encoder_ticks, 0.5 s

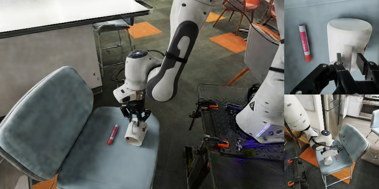R joints -15 33 13 -132 -8 166 -78, 510 17 120, 2 8 -100, -98 18 0, 34. Camera 439 504 759, 6 -73 -68, -99 -12 3
1880,2428,2195,541,1962,3936,1166,34

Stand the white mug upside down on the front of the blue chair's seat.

1944,2411,2158,519,1950,3938,1214,0
